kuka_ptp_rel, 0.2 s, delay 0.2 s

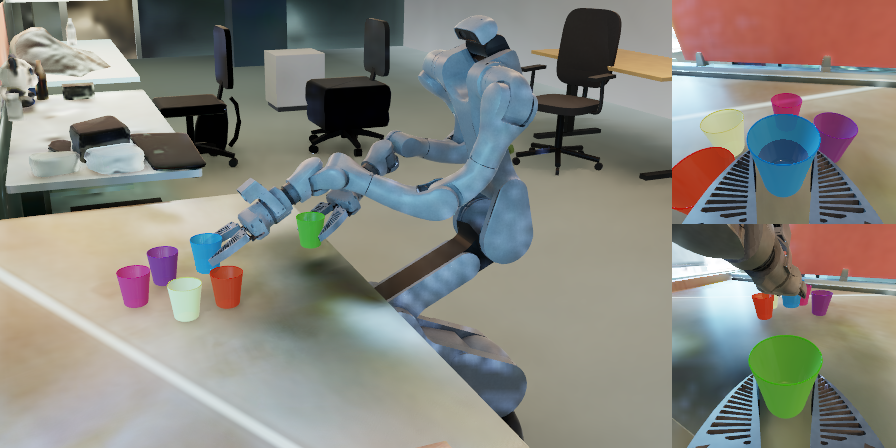R joints -112 -16 -7 -151 1 -45 12, 276 -75 71, 78 40 -48, 45 -89 0, 73. L joints 52 -9 24 -92 -22 43 48, 581 57 96, 86 16 -48, 18 -98 0, 75. Base. Camera 827 1818 813, -29 -89 -34, -95 31 0

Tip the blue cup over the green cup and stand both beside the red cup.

R: PTP_REL {A1 4.18, A2 0.02, A3 -0.55, A4 0.87, A5 0.47, A6 -3.12, A7 0.88}
R: GRIP(61.9)
L: PTP_REL {A1 0.13, A2 2.28, A3 -0.55, A4 -2.95, A5 -1.17, A6 2.44, A7 -2.40}
L: GRIP(65.1)
